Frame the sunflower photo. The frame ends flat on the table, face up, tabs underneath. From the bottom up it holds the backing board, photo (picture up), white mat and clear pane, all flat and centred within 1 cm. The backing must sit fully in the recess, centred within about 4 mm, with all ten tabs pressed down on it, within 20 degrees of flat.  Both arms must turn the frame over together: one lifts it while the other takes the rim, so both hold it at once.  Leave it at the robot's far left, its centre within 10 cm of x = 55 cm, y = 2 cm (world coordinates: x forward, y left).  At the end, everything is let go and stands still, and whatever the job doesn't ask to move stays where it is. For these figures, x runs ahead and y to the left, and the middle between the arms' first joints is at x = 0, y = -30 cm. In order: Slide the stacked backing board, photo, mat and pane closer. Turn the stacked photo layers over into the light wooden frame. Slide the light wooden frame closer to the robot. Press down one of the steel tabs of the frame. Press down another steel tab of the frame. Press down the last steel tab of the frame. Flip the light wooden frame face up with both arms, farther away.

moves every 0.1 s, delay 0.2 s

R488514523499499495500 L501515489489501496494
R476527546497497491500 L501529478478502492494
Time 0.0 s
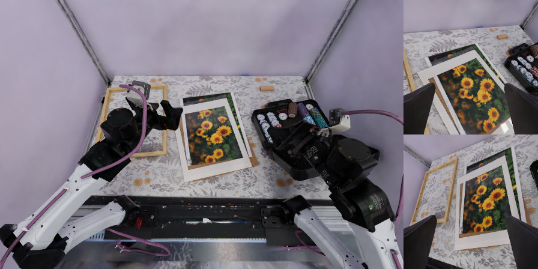C560 R553626326469519593582555516088 L469625349540510591590478463089

R466539567497496486500 L501542468468504489490
R463538577498496485500 L503546462463505487494
R463528578503496486495 L504548459461505485490
R463517576508495488495 L505549458459505485493
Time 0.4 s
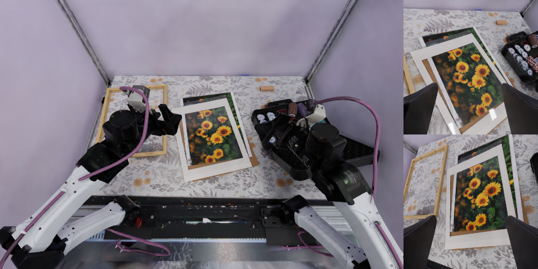C560 R544642342468536588588546513088 L469635343543527586588464468078

R462513576510495488495 L505548457459505484489
R462510577511495489500 L505550456458505484494
R461505580511495489500 L506552454457506484490
R460500582512494489500 L507550453457506483494
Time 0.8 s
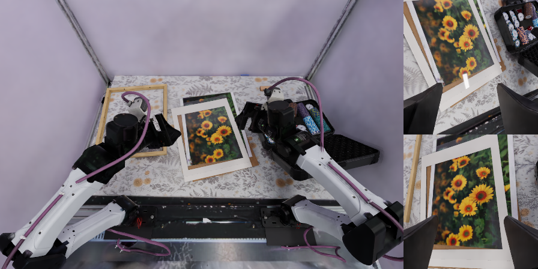C560 R534659361470547583593533515083 L469647334549548573582446481068

R459499583511494489500 L509546452458507483489
R459503581510494488500 L511543452459507482493
R459508580508494488495 L514544450466509485494
R460513578506494487495 L516547448472511487500
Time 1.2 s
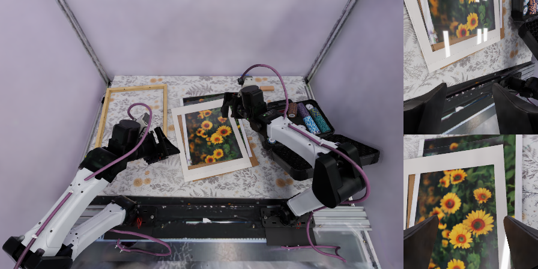C560 R523670384471552580596520521083 L469663323557565549574432504057

R463516576505495486495 L518549447479512490500
R467519572503495485500 L520546450486513490500
R473521562505497489500 L523544454490513490500
R478522555507498493500 L523544458492512490500
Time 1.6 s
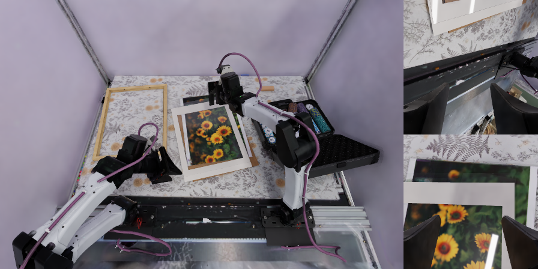C560 R508682412473554580596506528077 L471684306566572521569431521053

R484522548509499497500 L519525474495508491500
R484518551511500500500 L515505490499504492500
R485512555513501502500 L513489503502501492500
R485508558515501504500 L510488504502501493500
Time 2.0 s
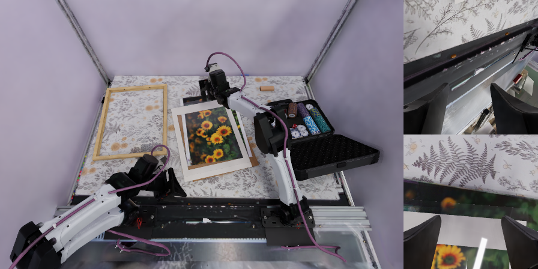C560 R502694425474555580595500531077 L474698294569572509569431520053

R488505549514501504500 L507491501501501495500
R494506539512501503500 L506493499500502496500
R500497525509501502500 L504494498500502497500
R503486517508501502500 L503496497
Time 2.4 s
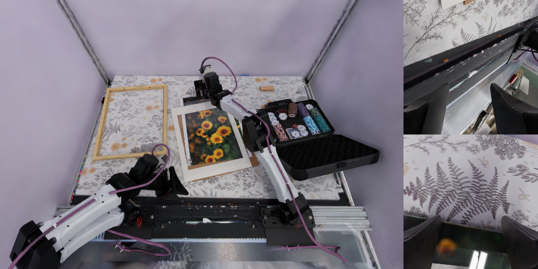C560 R496706438472548583595499532077 L476696296572569511566428519053

R505481511506501502500 L502497498
R505482510505501502500 L501498499
R505482510505502502500
R505482510505502502500
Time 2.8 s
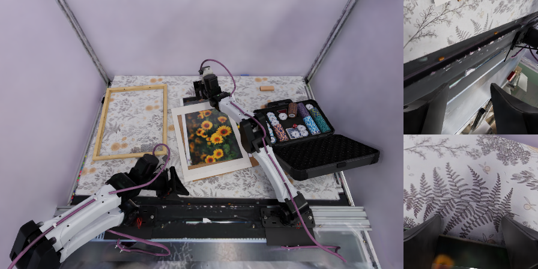C560 R495708441472545584595499532077 L477696295573567510565426518053

R504482509505501502500
R502484508505501502500
R501488505503501501500
R499491502
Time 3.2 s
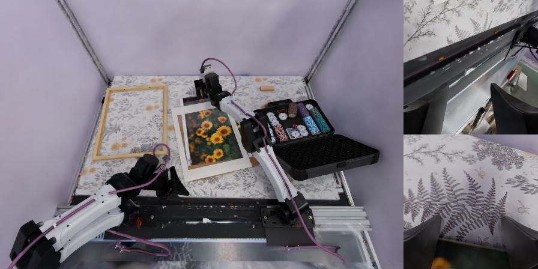C560 R496706443472543586595499531077 L477695295574567510565426518053

R498494501
hold
R499504498
R499506497
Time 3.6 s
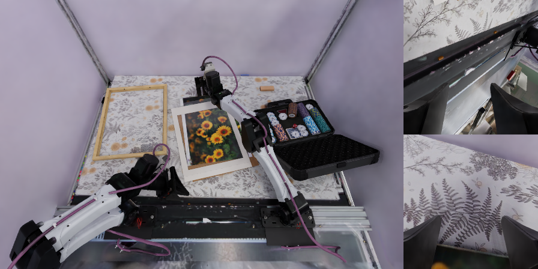C560 R496703444472540587595500531077 L477695295574567510565426518053

R500506497
R499506497
R499506497
R499506497
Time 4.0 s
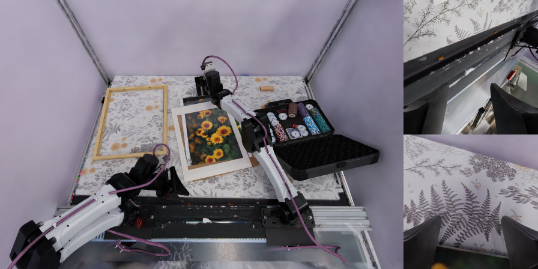C560 R496702445472540587595500530077 L477695295574567510565426518053

R500505498
R500504499
R500504499
R500503499
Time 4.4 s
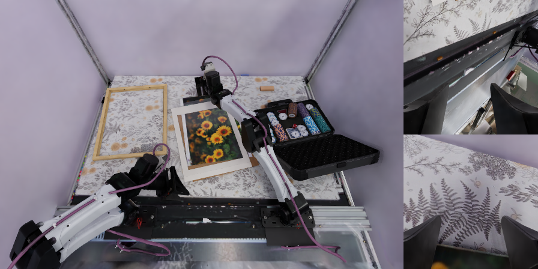C560 R497703444473541587595499530077 L477695295574567510565426518053

R500503499
R500503500
R500502500
R501508498
R501513496498500499500
R501516496
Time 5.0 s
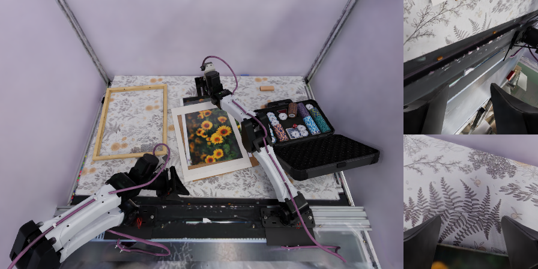C560 R497703444473541587595499530077 L477695295574567510565426518053

R500512498
R500511500
R500513501
R499515501
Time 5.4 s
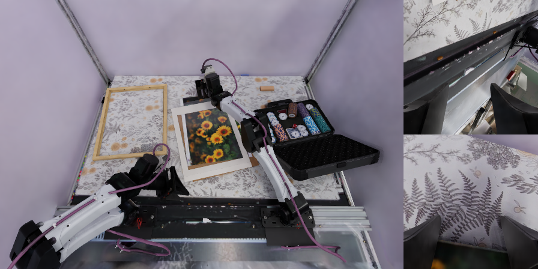C560 R497707443473544586595499530077 L477695295574567510565426518053

R500517501
R500521499
R501525498
R507550484489499495500
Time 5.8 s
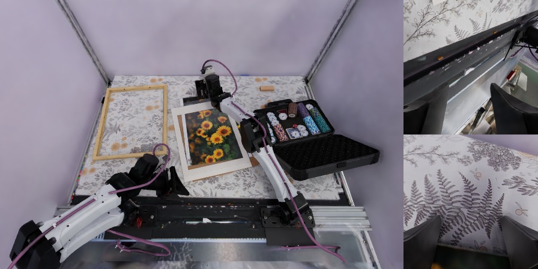C560 R497708444473541587595499530077 L477695295574567510565426518053

R513575470479499490500
R516584453470498487500
R519593437462498484500
R521589430458498483500
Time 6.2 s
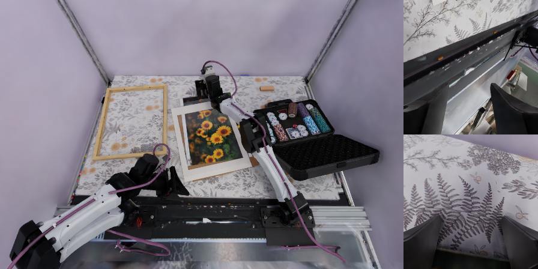C560 R496708445472539588595499530077 L477695295574567510565426518053

R522586423455498482500
R521584420454498482500
R520581417454498481500
R518578415454498482500
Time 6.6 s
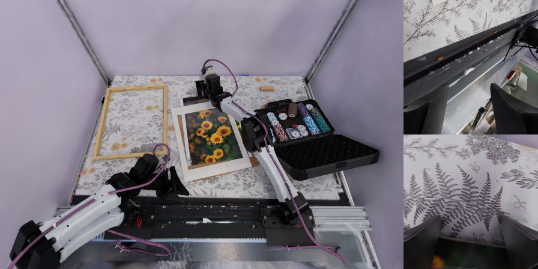C560 R498708441474547585596499530077 L477695295574567510565426518053

R517575413455498482500
R516572411455497482500
R516569410455497482500
R516566410455496482500
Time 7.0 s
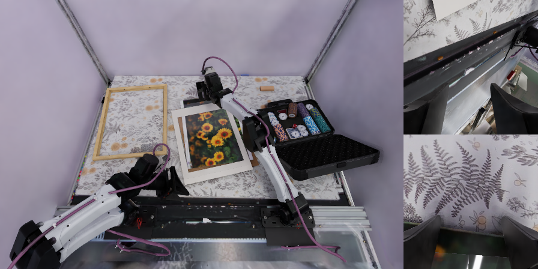C560 R500709434478560577596500528077 L477695295574567510565426518053

R516564409455496482500
R515561410456496483500
R515558412458496484500
R514555415460496485500
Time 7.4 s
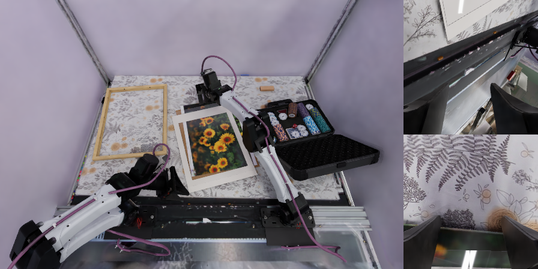C560 R501709426481571568596499527077 L477695295573567510565426518053

R513553417462496486500
R513550417463495486500
R512548419464496486500
R513546415464496486500
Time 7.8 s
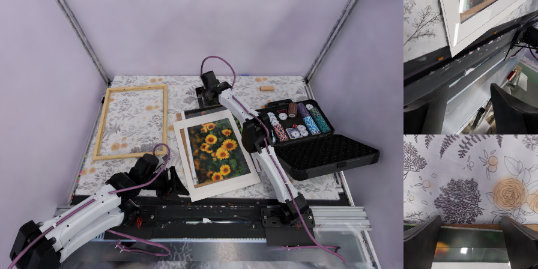C560 R502709418484580558596499527077 L477695295573567510565426518053

R513545411463496486500
R514545410466495487500
R515544408468495488500
R515541409471495489500
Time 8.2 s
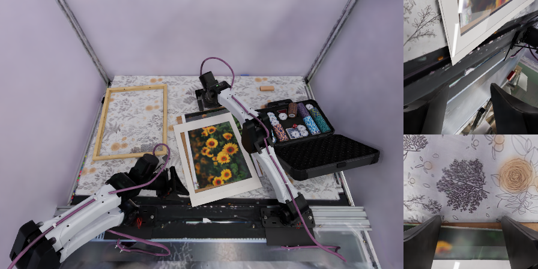C560 R502710411487585551596499527077 L477695295573567510565426518053

R514542413474495489500
R512542428477495490500
R511542438478496490500
R510542445478496490500
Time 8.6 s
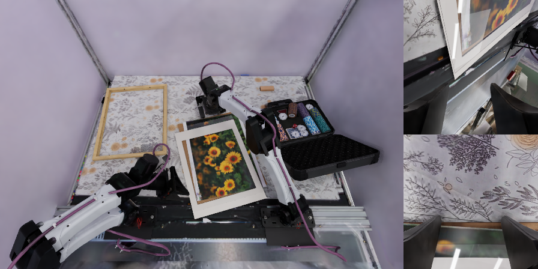C560 R503710400488588546596499528077 L477695295573567510565426518053

R511542447478496490500
R511542447478496490500
R511542447478496490500
R511542447478496490500
R511542447478496490500
R508528470486498494500
R504515493495500497500
R501505499497500499500
R497495505499499500500
R499482501
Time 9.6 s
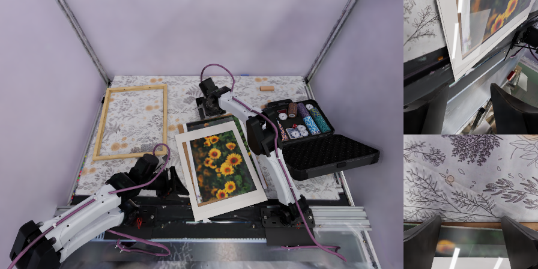C560 R503710399488588546596499528077 L477695295573567510565426518053

R501468497
R509466485498493498500
R514469477497486497500
R523478465495480495500
